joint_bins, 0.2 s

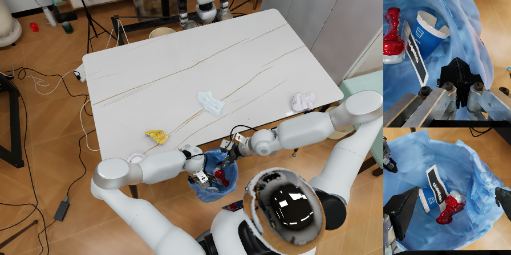R joints -120 -41 63 128 108 -19 18, 388 -83 740, 31 38 -87, 75 -66 -3, 86. L joints -31 -61 91 -108 1 2 52, 331 41 629, -7 -12 -99, -26 96 -10, 4. Camera -30 214 1936, 45 -16 -88, -34 -94 0

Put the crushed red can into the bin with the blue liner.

151 135 132 134 142 110 124 215 128 128 128 128 128 128 128 0
